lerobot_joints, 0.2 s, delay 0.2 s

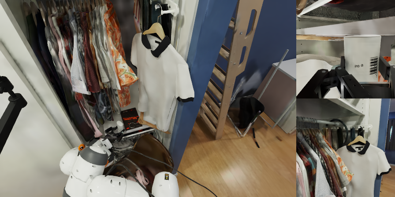R joints 91 60 -39 -109 -67 128 154, 533 336 46, 87 -45 -18, 46 89 0, 57. Camera -144 52 1111, 69 7 -72, 11 -99 0
{"j1.pos": 90.6, "j2.pos": 60.4, "j3.pos": -39.4, "j4.pos": -109.1, "j5.pos": -67.1, "j6.pos": 128.2, "j7.pos": 154.3, "grip.pos": 64}

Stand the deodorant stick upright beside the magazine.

{"j1.pos": 92.6, "j2.pos": 65.8, "j3.pos": -41.6, "j4.pos": -105.4, "j5.pos": -71.1, "j6.pos": 130.0, "j7.pos": 158.5, "grip.pos": 19}
